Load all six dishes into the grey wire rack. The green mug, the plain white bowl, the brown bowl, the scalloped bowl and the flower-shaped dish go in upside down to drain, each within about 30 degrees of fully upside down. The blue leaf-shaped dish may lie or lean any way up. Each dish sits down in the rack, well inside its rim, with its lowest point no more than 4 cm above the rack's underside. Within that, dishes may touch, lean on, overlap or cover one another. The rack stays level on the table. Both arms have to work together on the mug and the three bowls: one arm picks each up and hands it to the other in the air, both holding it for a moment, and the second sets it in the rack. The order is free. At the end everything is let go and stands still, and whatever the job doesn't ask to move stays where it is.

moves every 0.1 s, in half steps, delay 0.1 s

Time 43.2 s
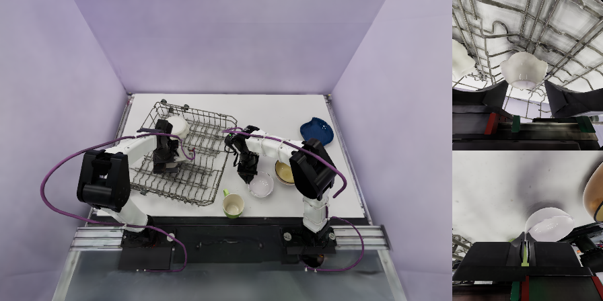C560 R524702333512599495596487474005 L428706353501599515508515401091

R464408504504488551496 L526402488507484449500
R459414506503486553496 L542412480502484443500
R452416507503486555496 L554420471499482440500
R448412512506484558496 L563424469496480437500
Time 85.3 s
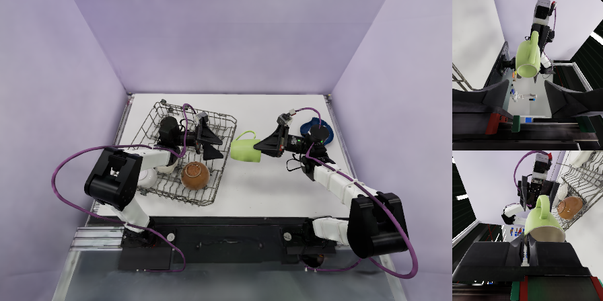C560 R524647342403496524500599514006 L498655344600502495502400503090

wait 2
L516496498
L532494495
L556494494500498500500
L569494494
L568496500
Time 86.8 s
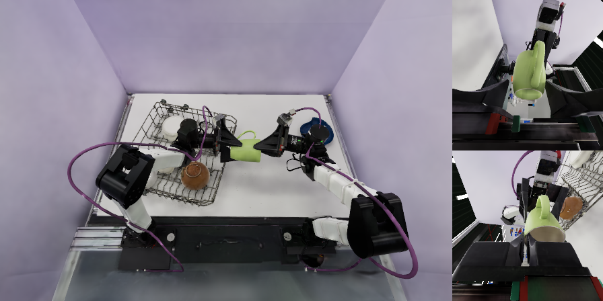C560 R524646342403496524500599514006 L515655343600503496503400505090

L518490503
L516492502
L515494501
L508496501
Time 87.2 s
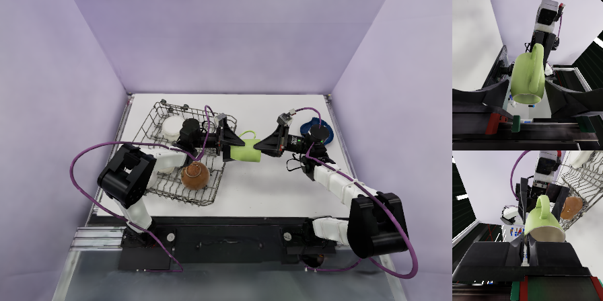C560 R524646342403496524500599514006 L517655343600502497502400504090

L506494502
L504494500
L504494500505500498494
L504494500504500500494
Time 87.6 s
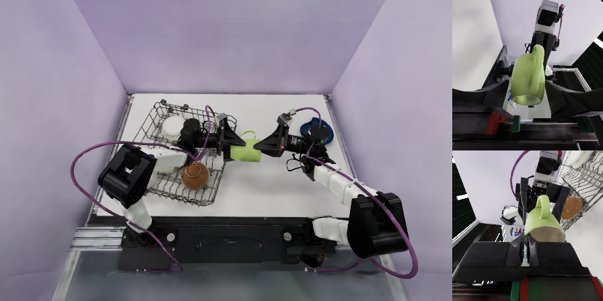C560 R524646342403496524500599514006 L518655343600502497502400504090

L504496500503500499489
L503498499503500499493
L501500498503500499489
L501502498502500501493
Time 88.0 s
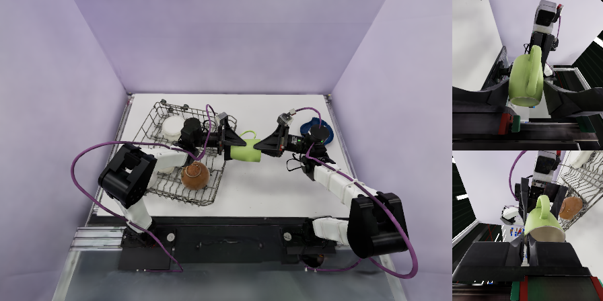C560 R524646342403496524500599514006 L518654343600502497502400503079

L501502498502500501484
L501504498502500501485
L501504498502500501485
L501502496
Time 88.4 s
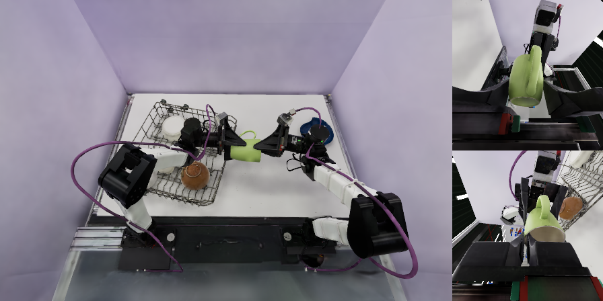C560 R524646342403496524500599514006 L518654343600502497502400503079

L501502496
hold
L501502498
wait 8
R502500501499500502533
R500500500499500502533
R500500500500500500528
R500508500 L497490503
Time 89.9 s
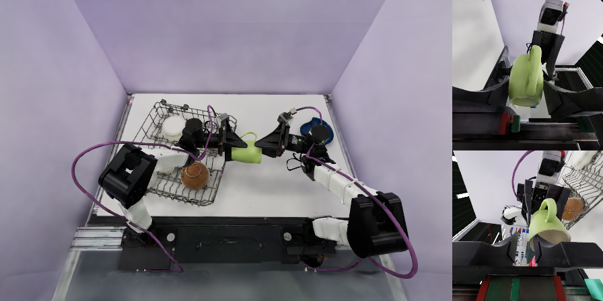C560 R524645342403495524499599516037 L519655343600503497504400501079

R500510500 L495490502
R500510500 L495490502
R500510500 L495490502
R504510500 L496490500
R511508498 L498492499
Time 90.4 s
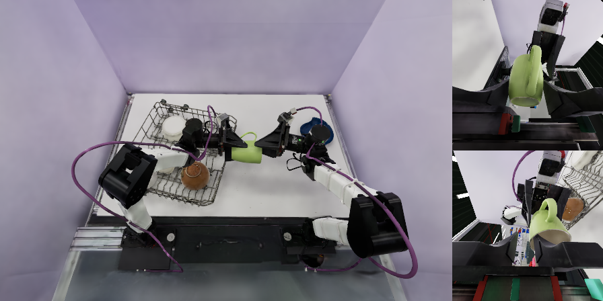C560 R524645342403495524499599516038 L519655343600504497504400502079

R528508494 L494492500
R542506486499500497500 L489490502
R557508479509506488500 L472494506504498501490
R563510469514510480500 L458496510504494506490
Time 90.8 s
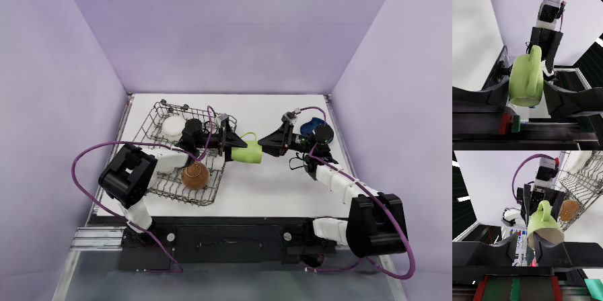C560 R528646344404496528500599515038 L519655343600503497503400503079

R567524470520512469500 L436496512509486516490
R567536476521514461500 L421494506512480524490
R562552489517512455500 L413494497518480532490
R558568494512512453500 L409506491515480538490
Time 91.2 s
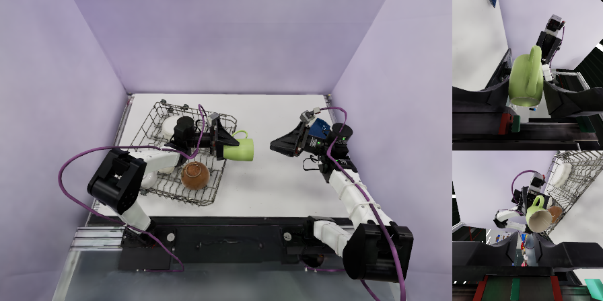C560 R540644343408505539517594528038 L510655345599509504509400502079

R555576497510510450500 L410528489511482545490
R553580501509510448500 L410544485504484551490
R553578507508510445500 L409548480503488553490
R553576512508510445500 L409536476505492553490
